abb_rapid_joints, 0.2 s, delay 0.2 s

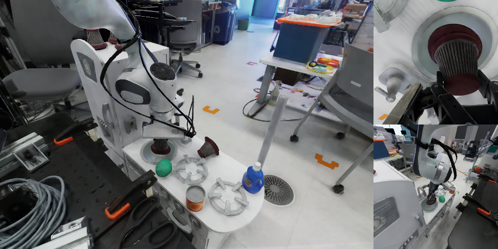R joints 28 71 -14 -92 84 156 -105, 594 156 84, 14 29 -95, -77 63 7, 49. Camera 232 -334 595, 59 56 -59, 70 -71 3
MoveAbsJ [28.4,71.1,-13.7,-91.6,84.5,156.2,-105.3], vmax, fine, tool0;
g_MoveTo 48.6;

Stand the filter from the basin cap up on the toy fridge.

MoveAbsJ [34.3,51.9,-19.3,-109.5,75.0,153.4,-97.7], vmax, fine, tool0;
g_MoveTo 8.6;
